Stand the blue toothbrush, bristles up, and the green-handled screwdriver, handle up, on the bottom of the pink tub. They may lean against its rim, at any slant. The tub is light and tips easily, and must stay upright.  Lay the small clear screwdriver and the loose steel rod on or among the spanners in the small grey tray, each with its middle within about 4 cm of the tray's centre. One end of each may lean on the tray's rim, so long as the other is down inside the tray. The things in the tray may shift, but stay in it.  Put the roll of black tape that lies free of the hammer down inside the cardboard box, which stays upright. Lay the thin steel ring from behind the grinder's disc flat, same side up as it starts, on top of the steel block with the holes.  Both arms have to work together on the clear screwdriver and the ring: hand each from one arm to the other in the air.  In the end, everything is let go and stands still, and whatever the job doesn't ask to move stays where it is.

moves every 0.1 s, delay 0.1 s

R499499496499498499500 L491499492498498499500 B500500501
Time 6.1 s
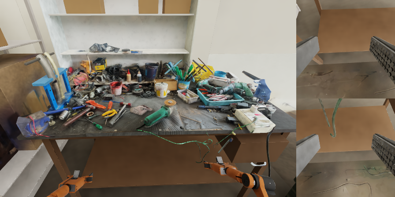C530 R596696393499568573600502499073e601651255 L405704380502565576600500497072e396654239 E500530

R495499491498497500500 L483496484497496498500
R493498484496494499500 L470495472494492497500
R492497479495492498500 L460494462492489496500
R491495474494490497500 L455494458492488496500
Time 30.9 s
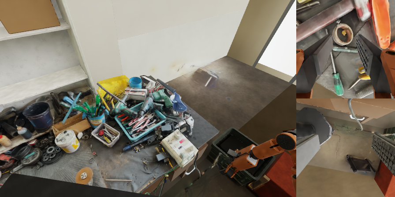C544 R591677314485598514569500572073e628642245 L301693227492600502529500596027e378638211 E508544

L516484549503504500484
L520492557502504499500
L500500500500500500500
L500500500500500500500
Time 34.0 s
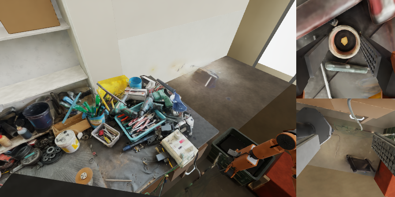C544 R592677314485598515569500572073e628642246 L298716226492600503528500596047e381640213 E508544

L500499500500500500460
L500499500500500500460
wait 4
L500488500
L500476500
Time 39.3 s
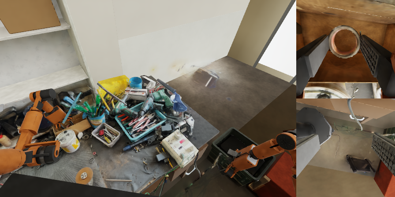C544 R592677314485598515569500572073e628642245 L366703389508599514575485564047e386627305 E508544

L502524504497509500490
L501516503498506499490
L501507503
L500501501
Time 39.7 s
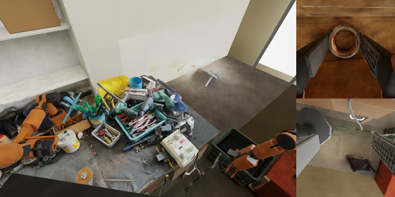C544 R592677314485598515569500572073e628642245 L367713390510599510582486555047e384622309 E508544

hold
hold
L500499500500500500514
L500499500500500500511
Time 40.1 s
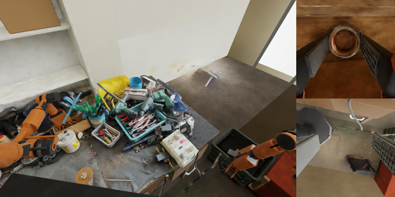C544 R592677314485598515569500572073e628642245 L367713390511599510582486555047e384622309 E508544

L500500500500500500511
L500500500500500500505
hold
hold
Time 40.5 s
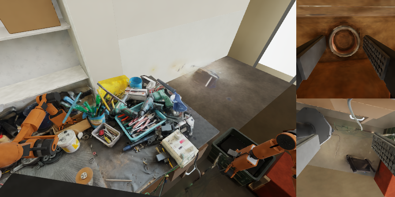C544 R592677314485598515569500572073e628642245 L367713390511599510582486555056e384623309 E508544

hold
L499488498501496501500
L499476497502492501500
L498467495503488501500
L496461494504485501500
L496457494504485501495
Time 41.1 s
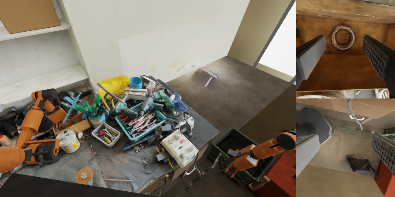C544 R592677314485598515569500572073e628642245 L366701390507599515574485565056e386627305 E508544

L496456494504484501495
L493461489504486501493
L490467483503489501500
L480481465501494500500
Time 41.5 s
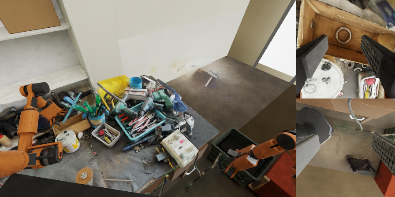C544 R592677314485598515569500572073e628642245 L364685387502598521560482578050e390630302 E508544

L471493450
L468498443
L470497444500501500500
L486498455499510501500
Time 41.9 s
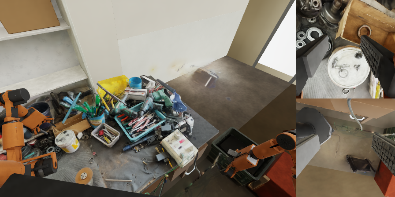C544 R592677314485598515569500572073e628642245 L354680369501597522556481581049e387636292 E508544

L502500466497518502500
L521502477496526503500
L533502485496532503500
L537503487496535503500
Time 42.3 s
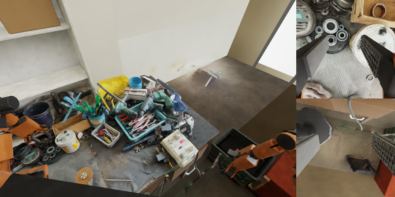C544 R592677314485598515569500572073e628642245 L355680353505598518579485560049e381640281 E508544

L536502487496535503500
L537502487495535503500
L537502487495534503500
L536503487496534504500
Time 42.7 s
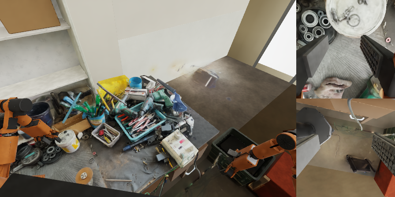C544 R592677314485598515569500572073e628642245 L371681348507599508599492512049e378640278 E508544

L536503488496535504500
L537502487496535503500
L536501487496535503500e503499506
L536502487495535503500e505499509
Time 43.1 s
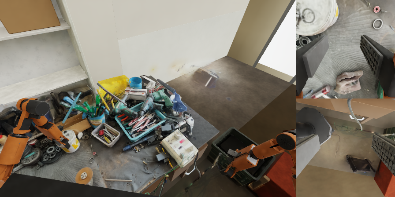C544 R592677314485598515569500572073e628642245 L387682342504600500592496460049e376640279 E508544

L537502488496534503500
L536502489496534503500
L536502489496535504500
L536501489496535504500
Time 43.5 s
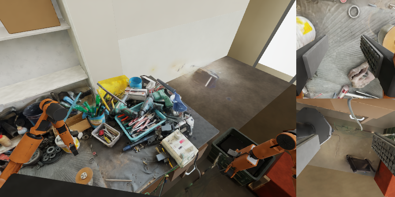C544 R592677314485598515569500572073e628642245 L402683337497600492559495420049e378639283 E508544

L536501488496534503500
L537501488496535503500
L537502489496535503500
L536502490496534503500
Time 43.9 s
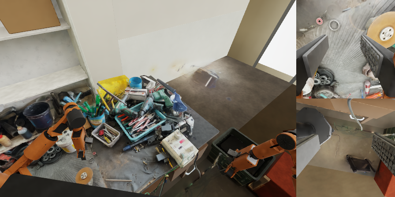C544 R592677314485598515569500572073e628642245 L418684332488599490510492401049e381637290 E508544

L536501489496534504500
L532501490497530503500
L528501493497526502500
L518500495498517502500
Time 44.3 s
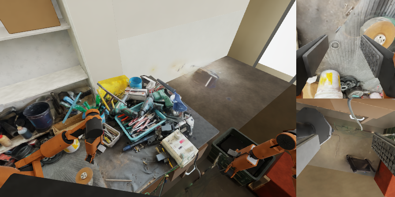C544 R592677314485598515569500572073e628642245 L432685327479598493464486408049e389636297 E508544

L512499497499510501500e514503500
L505500499500505500500e509504497
L502500500
hold
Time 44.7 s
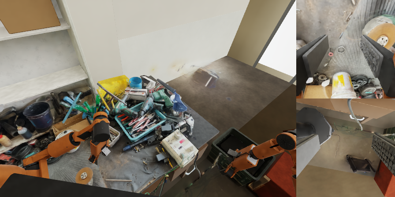C544 R592677314485598515569500572073e628642246 L436685327477597495451484414049e393636299 E508544

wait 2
B500504506
B499507512
B498511517
B497514519
B497515520
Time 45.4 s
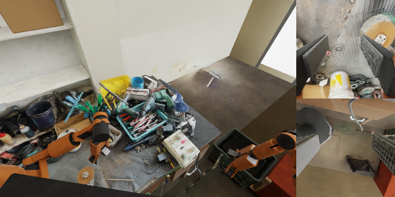C544 R591677314485598514569500573073e627642246 L435685326477597495452484414049e393636298 E508544

B496516520
B496515520
B496515520
B496515521
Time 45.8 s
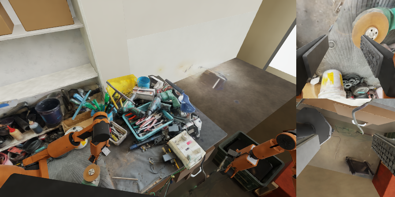C544 R595683315485598514569500572073e631647247 L439690327477597495452484414049e396641300 E508544

B497515521
B497515521
B497516521
B496516521
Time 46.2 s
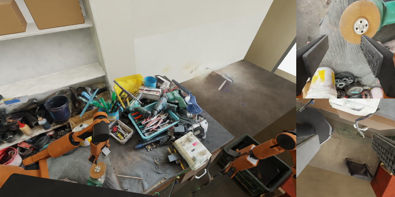C544 R593680321485598514569500573073e629644252 L437687332477597495452484414049e394638304 E508544

B496516521
B496515521
B496515520
B496515520
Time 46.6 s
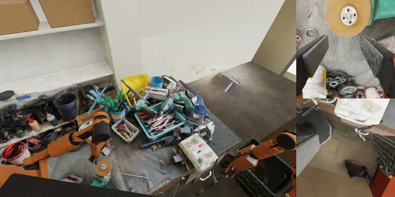C544 R588680316485598514569500573073e625644247 L433687327477597495452484414049e390638299 E508544

B496515521
B497515521
B497515521
B497515521
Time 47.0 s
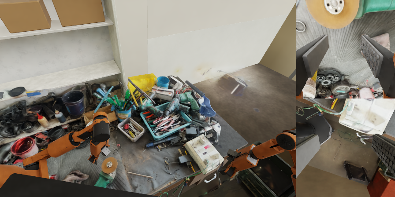C543 R588678317485598514569500573073e625643249 L433686329477597495452484414049e390637300 E508544

B496515520
B496516521
B496516520
B497516521
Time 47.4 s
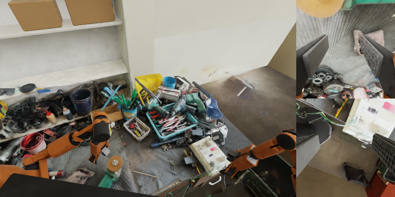C543 R589676317485598514569500572073e625641249 L434684329477597495452484414049e391635302 E508544

B497515521
B497515521
B497515521
B496515520
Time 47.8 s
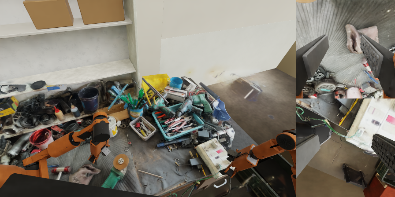C543 R588678318485598514569500573073e625642250 L433686330477597495452484414049e390636302 E508544

B496515520
B496515521
B497515521
B497515521
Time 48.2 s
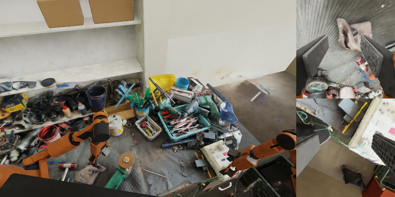C544 R591677319485598514568500573073e628642251 L436685330477597495452484414049e393636302 E508544

B497515521
B497515521
B497515520
B497516520
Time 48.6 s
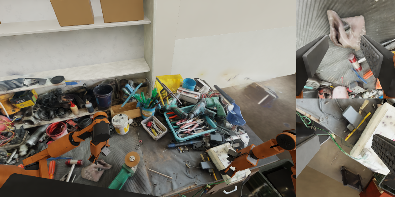C544 R587676320485598515569500572073e622641251 L431684333477597495451484414049e388635306 E508544

B497516521
B497516521
B497515521
B497515521
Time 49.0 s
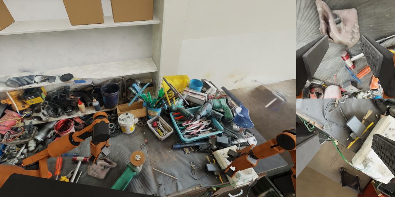C544 R594678319485598514568500573073e631643251 L439686330477597495452484413049e396637302 E508544

B497515521
B497515521
B497515520
B496515520
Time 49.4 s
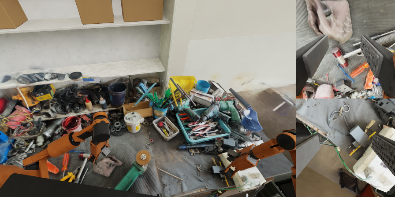C544 R590681315485598514569500573073e627645247 L435688326477597495452484414049e392639298 E508544

B497515520
B496515521
B496515521
B496515521
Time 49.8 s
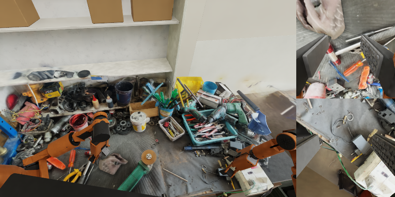C544 R592678313485598514569500573073e628643244 L437686324477597495452484414049e394637296 E508544

B496515521
B496515521
B496515521
B496515521
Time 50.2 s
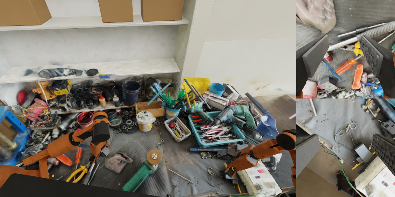C544 R588678315485598514569500573073e625642247 L433685327477597495452484414049e390636299 E508544

B496514520
B495514520
B495514520
B495514521
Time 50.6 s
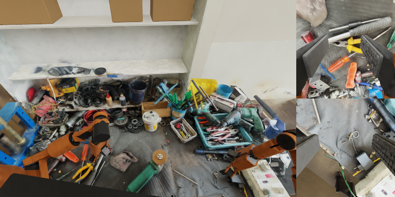C544 R589677316485598514569500572073e625641247 L433684328477597495452484414049e390635301 E508544

B495515521
B494515521
B494515521
B494515521
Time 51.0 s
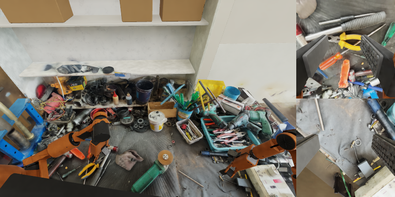C544 R593676312485598514569500572073e629640243 L438683325477597495451484414049e395634297 E508544

B494514520
B494514520
B494514521
B495515521
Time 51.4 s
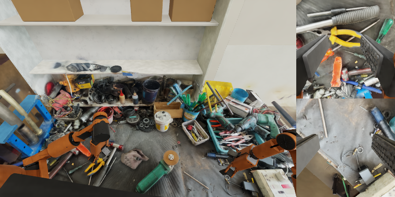C544 R589676313485598514569500572073e625640245 L434684326477597495452484414049e391634298 E508544

B495515521
B495515521
B494515521
B494515521
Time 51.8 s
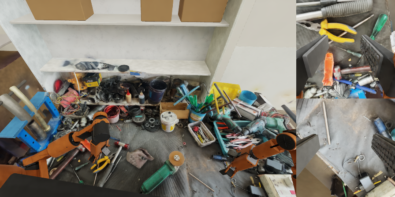C543 R589677319485598514569500573073e626642251 L434685331477597495452484414049e391636303 E508544

B494514520
B494514520
B495514520
B495515521
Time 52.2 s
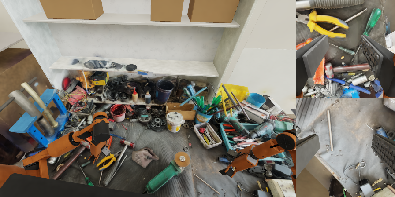C544 R591677317485598514569500573073e628642249 L436685329477597495452484414049e393636301 E508544

B495515521
B494515521
B495511515
B496508509
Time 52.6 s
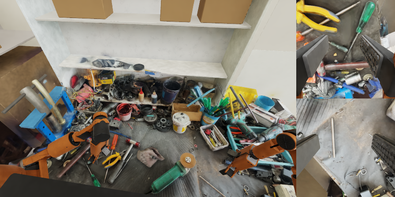C544 R591679316485598514569500573073e628643247 L436686328477597495452484414049e393637300 E508544

B498504505
hold
hold
hold
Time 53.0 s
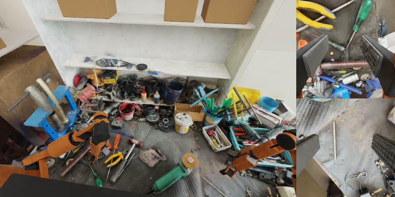C544 R592679316485598514569500572073e628643247 L437686328477597495451484414049e394637301 E508544

hold
R499512496500500500491
R498525492500500500491
R496544484500500500476
R494557479500500499483
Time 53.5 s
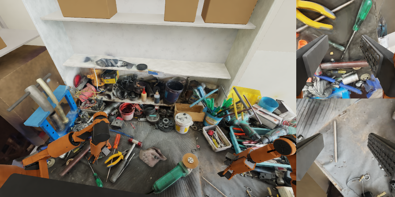C544 R591686314485598515569499572061e628645241 L437686328477597495452484414049e394637301 E508544

R494556478499500499477
R495549481499500500489
R497534487500500500489
R498521492
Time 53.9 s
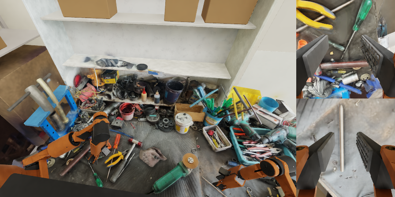C544 R589707306486598515569499572033e626647225 L437686328477597495451484414049e394637301 E508544

R499510496
R500502499
hold
hold
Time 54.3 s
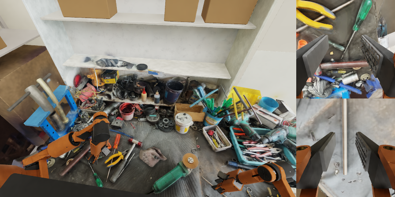C544 R589711305486598515569499572031e626648222 L437686328477597495451484414049e394637301 E508544

R500502500
R500504500
R500504500
R500504500
R500502499
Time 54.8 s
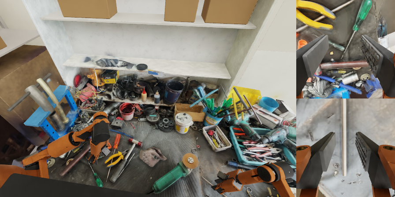C544 R589713305486598515569499572031e626648221 L437686328477597495451484414049e394637301 E508544

R499502500
R499503500
R500504500
R500502500
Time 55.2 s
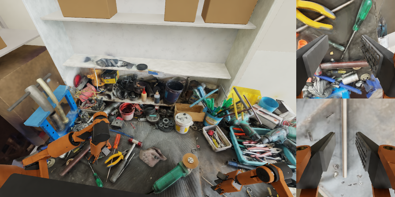C544 R589714305486598515569499572031e626648221 L437686328477597495451484414049e394637301 E508544

R500502500
R500503500499499501500
R500503500
R500503500
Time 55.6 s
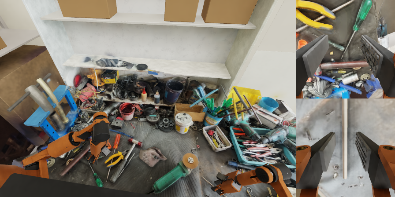C544 R589716304486598514569500572031e626648221 L437686328477597495451484414049e394637301 E508544

R500503500
R499503500
R500503500
R500503500
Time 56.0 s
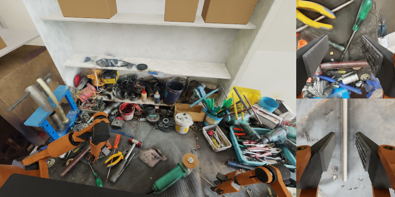C544 R589717305485598514569500573031e626648221 L437686328477597495451484414049e394637301 E508544

R500502500
R500502500
R500503500
R500503500
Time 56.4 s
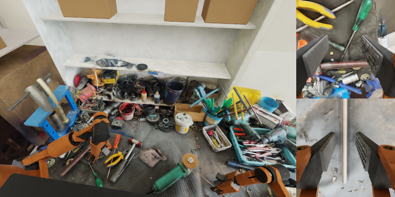C544 R589718305485598514569500573031e626648221 L437686328477597495451484414049e394637301 E508544

R500500500
R500500500
R500500499
R500499499
R500499499
R500498500
hold
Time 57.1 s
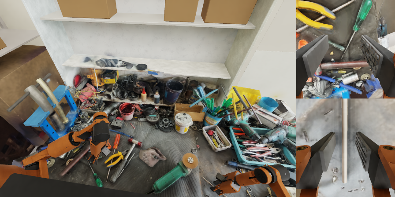C544 R589718305485598514569500573031e625648220 L437686328477597495451484414049e394637301 E508544

hold
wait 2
R500499500500500500488
R500498500500501500488
R500499500500501500473
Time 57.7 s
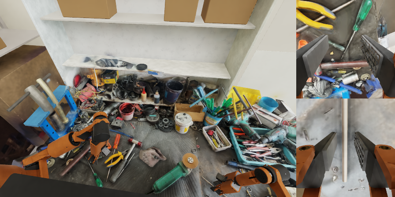C544 R589718304485598514569500573022e625648220 L437686328477597495451484414049e394637301 E508544

R500500500500500500482
R500500501500500500492
R500499501500500500493
R500499500500500500493
R500489503
R501478506
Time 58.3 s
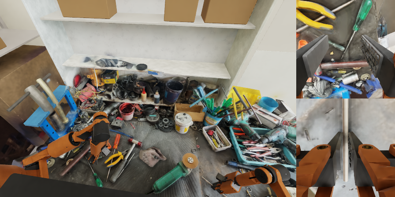C544 R589717304485598514569500572008e626648221 L437686328477597495451484414049e394637301 E508544

R503461513
R505449517
R509455529501504500493
R513465537501507500493
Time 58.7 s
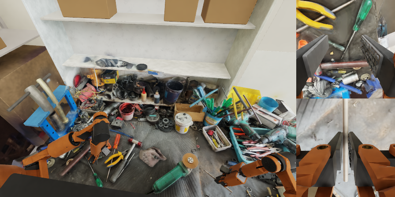C544 R590701309485598514570500572008e627647231 L437686328477597495451484414049e394637301 E508544

R517479548500510500493
R521490556500513500493
R522495559501514500493
R522496560501514500493
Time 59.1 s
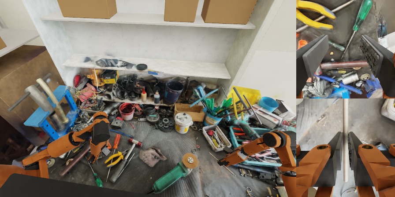C544 R598694330488598516581500559008e626643248 L437686328477597495451484414049e394637301 E508544

R523496561500515500493
R523495561500515500493
R522495560500514500493
R522495560501514500493
